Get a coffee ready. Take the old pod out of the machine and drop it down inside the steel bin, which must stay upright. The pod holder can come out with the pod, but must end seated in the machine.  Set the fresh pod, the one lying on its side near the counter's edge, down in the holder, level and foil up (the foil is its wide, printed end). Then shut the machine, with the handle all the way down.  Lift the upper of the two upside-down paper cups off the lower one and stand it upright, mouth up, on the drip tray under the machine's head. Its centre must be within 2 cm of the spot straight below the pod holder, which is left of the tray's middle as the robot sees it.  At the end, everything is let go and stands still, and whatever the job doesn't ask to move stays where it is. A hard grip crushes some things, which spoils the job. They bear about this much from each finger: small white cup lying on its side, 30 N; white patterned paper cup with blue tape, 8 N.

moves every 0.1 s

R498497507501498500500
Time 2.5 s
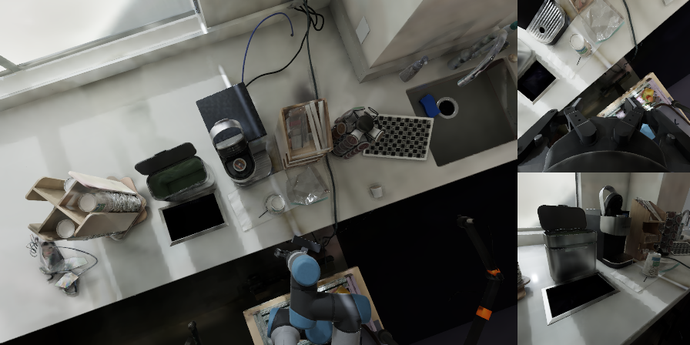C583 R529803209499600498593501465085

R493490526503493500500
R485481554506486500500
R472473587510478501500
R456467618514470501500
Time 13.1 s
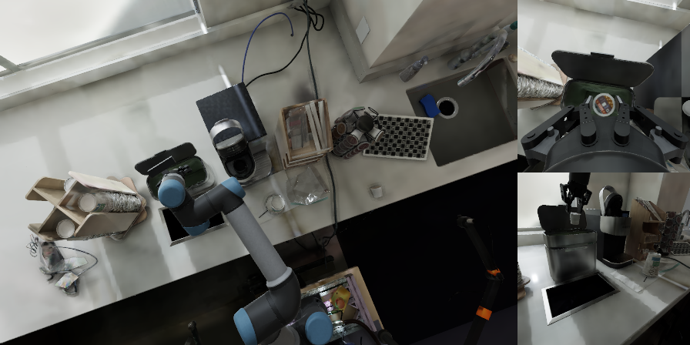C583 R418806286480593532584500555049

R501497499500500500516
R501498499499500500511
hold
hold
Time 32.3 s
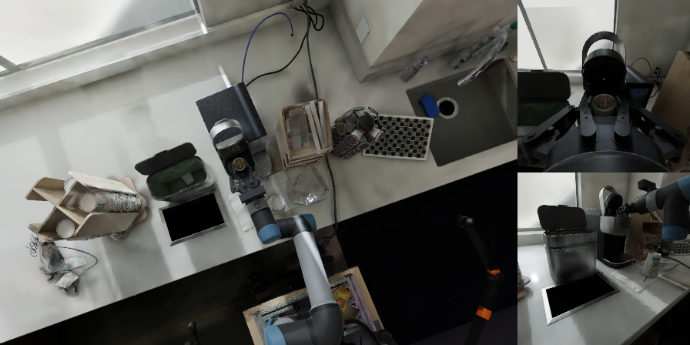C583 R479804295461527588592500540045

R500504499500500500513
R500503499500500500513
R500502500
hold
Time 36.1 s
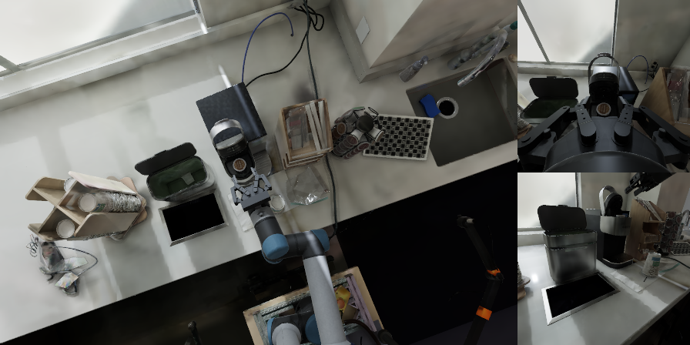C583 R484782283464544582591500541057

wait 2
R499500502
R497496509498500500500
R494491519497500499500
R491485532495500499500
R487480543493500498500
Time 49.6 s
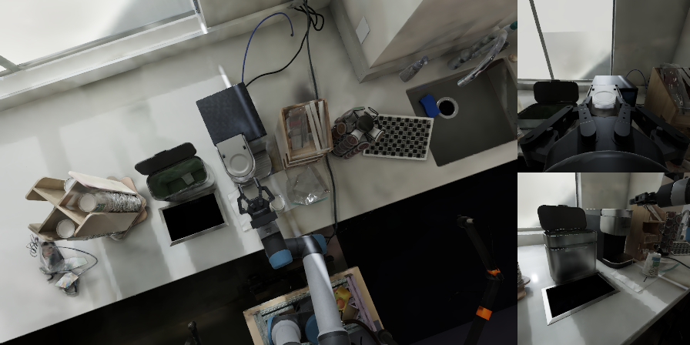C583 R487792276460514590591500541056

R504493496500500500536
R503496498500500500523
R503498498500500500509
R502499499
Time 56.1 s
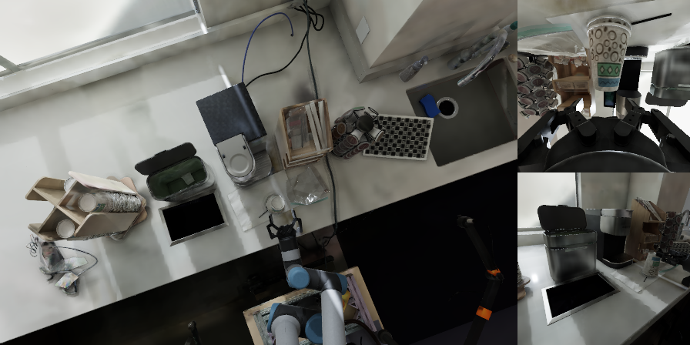C583 R521846251478500598402500478085

R497500499
R497500499
R498500499
hold
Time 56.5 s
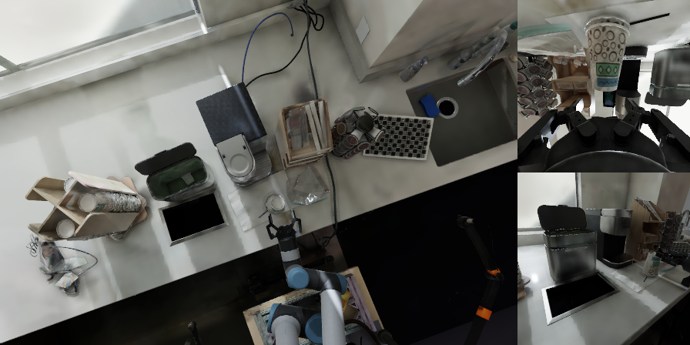C583 R521846251478500597403500478085

hold
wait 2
R499505510499500501500
R494518530499500503500
R489533549499500504500
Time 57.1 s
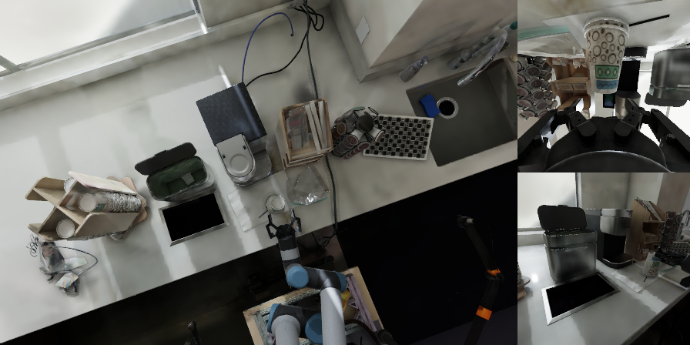C583 R520847252477500597403499477085

R486538553499500505500
R488532543499500504500
R492522529
R495512517
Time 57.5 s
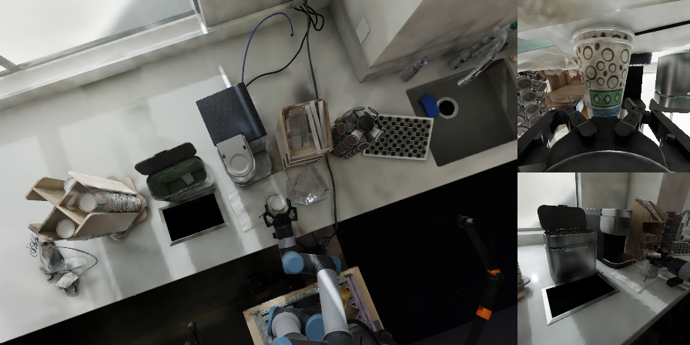C583 R517855263477500597403495477085

R498505509
R499501506
R500499504
R501498503
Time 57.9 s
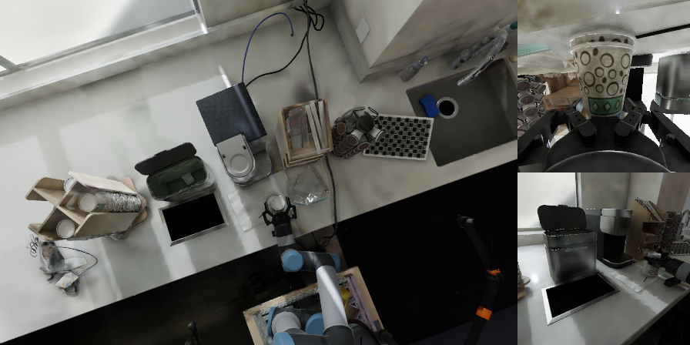C583 R517856265477500597403495477085

R501498501
hold
hold
R500500499500500500480
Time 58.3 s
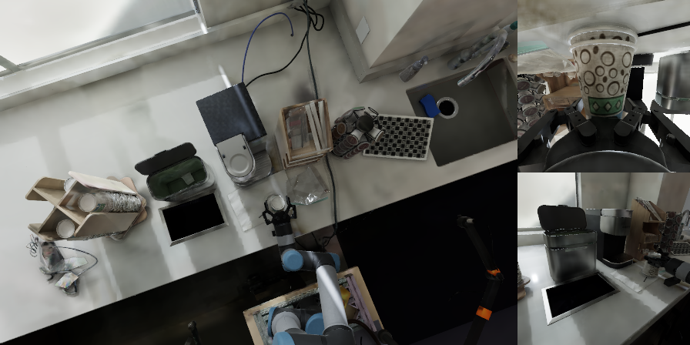C583 R517856265477500597403495477085

R500500499500500500480
R500500499500500500480
hold
R500500499500500500491
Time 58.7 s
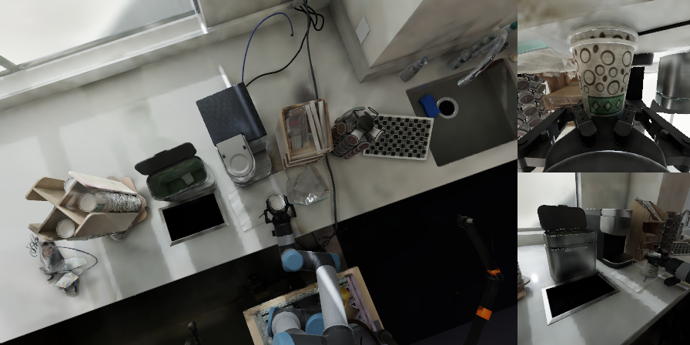C583 R517856265477500597403495477065

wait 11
R500502502
R500504502
R500506502
R500506502
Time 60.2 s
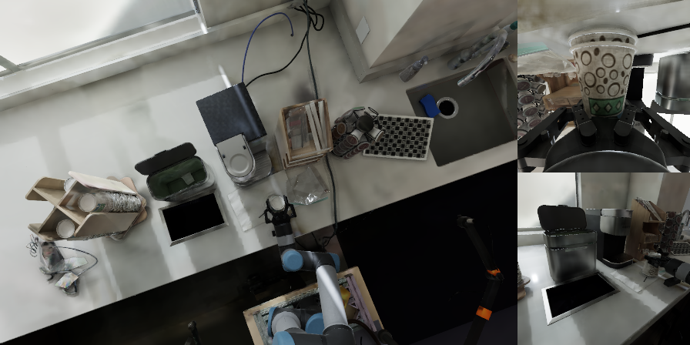C583 R517857265477500597403495477065

R499507501
R499507501
R499506500
R499505500
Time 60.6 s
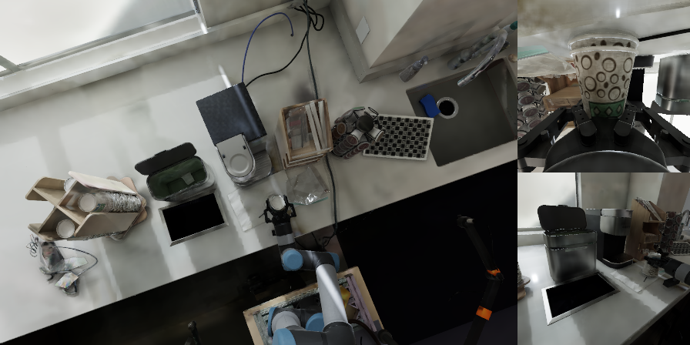C583 R517858266477500597403495477065

R499504499
R499504499
R499500499
R499496499
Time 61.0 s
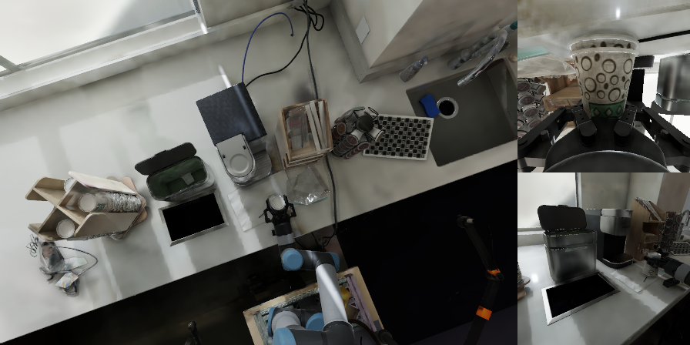C583 R517858266477500597403495477065

R499489499
R499483499
R499478500
R499476501
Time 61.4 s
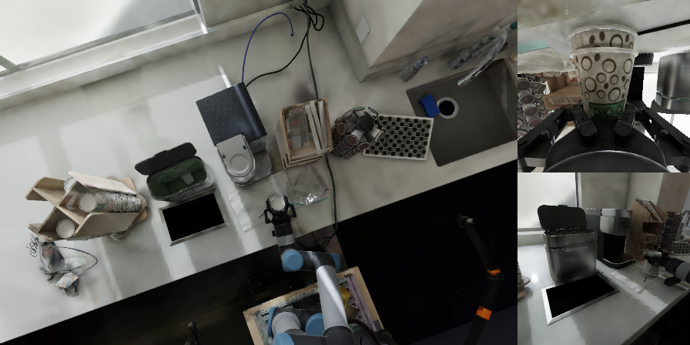C583 R517855265477501597403495477065

R500474501
R500473501
R499473501
R499473501
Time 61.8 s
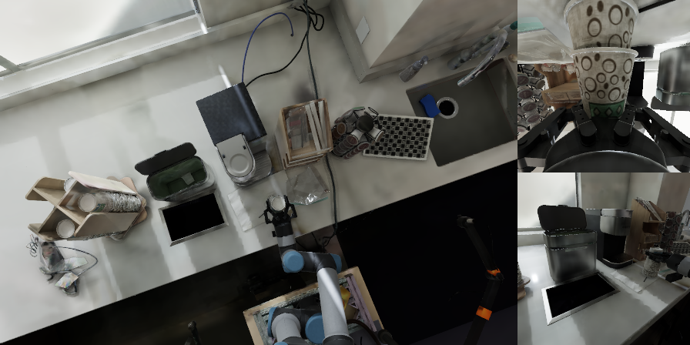C583 R517850265477501597403495477065

R499472502
R500472502
R500472502
R499472501
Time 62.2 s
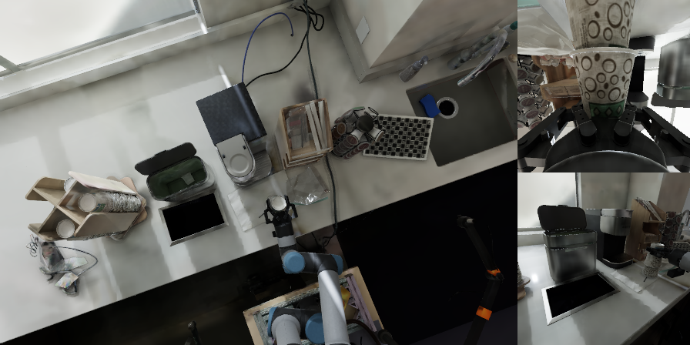C583 R517844265477501597403495477065

R499472501
R499472501
R500471501
R500472501
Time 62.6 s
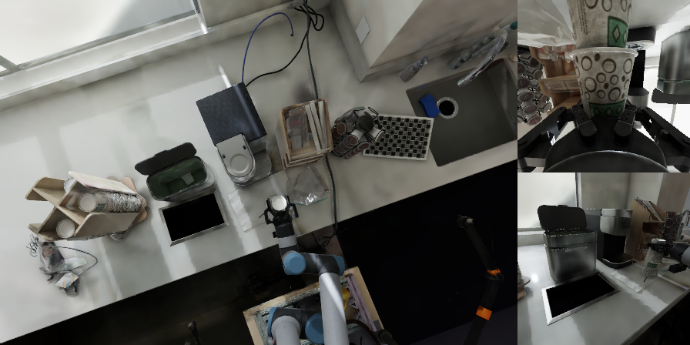C583 R517839265477501597403495477065

R499471501
R499471501
R499471501
R500472501
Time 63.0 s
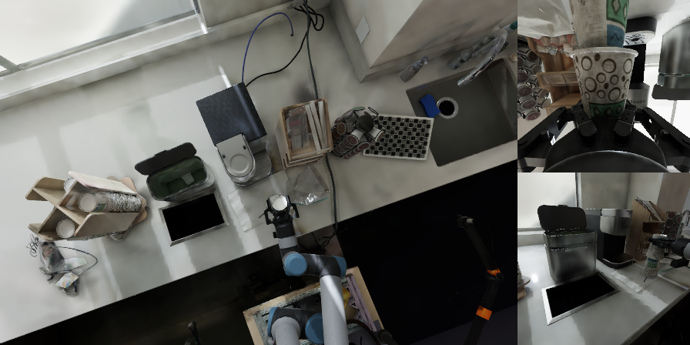C583 R517832265477501597403495477065

R499478501
R499484501
R499489501
R499492501
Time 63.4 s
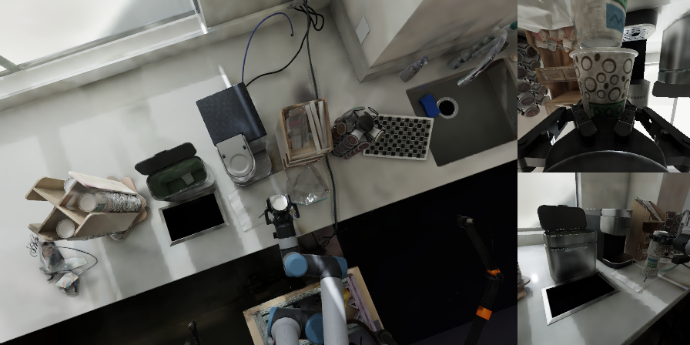C583 R517829265477501597403495477065

R499494501
R500495501
R500497501
hold
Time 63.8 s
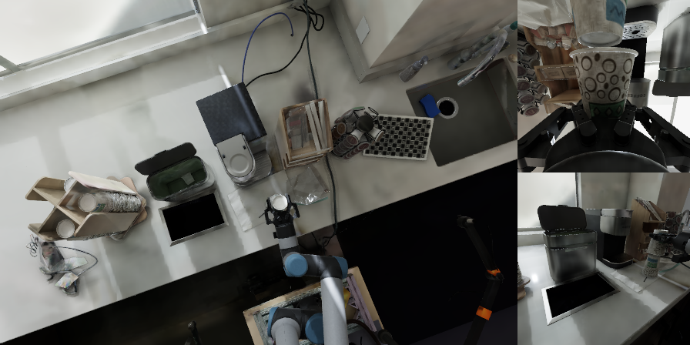C583 R516828266477500597403495477065

hold
hold
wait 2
R500501500498500511500
R500501499495500523500
